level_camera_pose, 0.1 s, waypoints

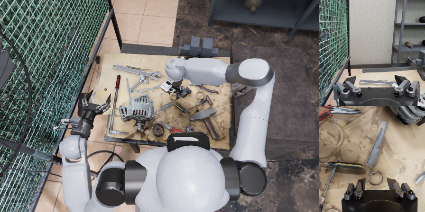R 66 1134 520, 0 100 0, -79 0 61, 52. L -288 923 446, 22 26 94, 97 -3 -22, 90. Camera 1161, -1 93 38, 100 1 0
R516783380500600500421500561052 L428731361522526594597497478090

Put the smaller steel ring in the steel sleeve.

R517786380500600500421500561052
